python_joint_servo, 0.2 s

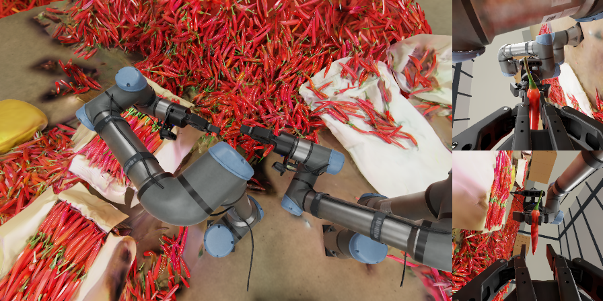R joints -28 -96 -127 42 98 -105, 369 200 429, 35 94 -1, -22 9 97, 34. L joints -46 -107 -81 -171 66 279, 365 293 423, -37 -93 -1, 17 -6 -98, 16. Camera 90 238 1050, 31 3 -95, 4 -100 -2
right.servo_j([-0.495, -1.675, -2.215, 0.739, 1.711, -1.824])
right.gripper.move(0.034)
left.servo_j([-0.801, -1.873, -1.416, -2.990, 1.150, 4.874])
left.gripper.move(0.016)

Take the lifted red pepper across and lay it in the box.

right.servo_j([-0.530, -1.547, -2.350, 0.749, 1.744, -1.824])
left.servo_j([-0.739, -1.938, -1.262, -2.950, 1.215, 4.830])
left.gripper.move(0.015)
